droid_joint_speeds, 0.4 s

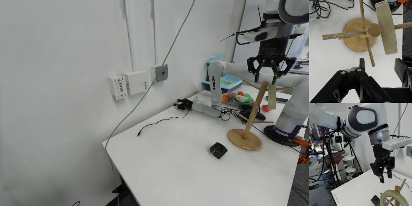R joints 2 8 -18 -106 -11 112 -100, 558 -205 365, -8 -21 -98, -100 3 7, 52. Camera 452 456 553, 70 -54 -48, -63 -78 -5

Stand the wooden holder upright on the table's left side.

[-0.16, 0.06, -0.05, 0.14, 0.34, -0.06, -0.04, 0.41]
